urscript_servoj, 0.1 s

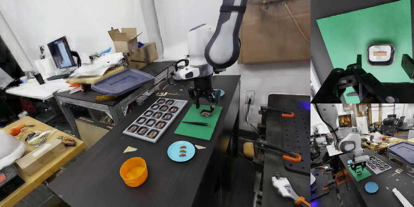R joints -34 20 18 -147 -23 165 -74, 427 -88 37, 0 0 -100, -98 20 0, 66. Camera 225 530 450, 54 -70 -47, -84 -50 -22
servoj([-0.5961, 0.3449, 0.3101, -2.5638, -0.4092, 2.8754, -1.2952])
rq_move(65)

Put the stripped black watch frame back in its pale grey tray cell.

servoj([-0.5925, 0.3526, 0.3044, -2.5582, -0.4146, 2.8743, -1.2919])
